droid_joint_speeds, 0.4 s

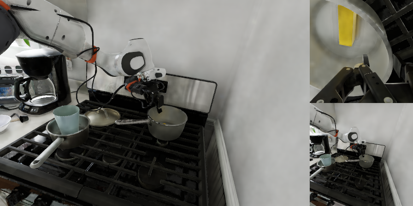R joints -16 53 -10 -63 -9 131 10, 762 -354 119, 16 -31 -94, 45 87 -21, 42. Camera 123 -601 486, 83 34 -43, 42 -90 11

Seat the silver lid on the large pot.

[0.41, -0.45, -0.23, -0.54, -0.08, -0.08, 0.97, 0.52]
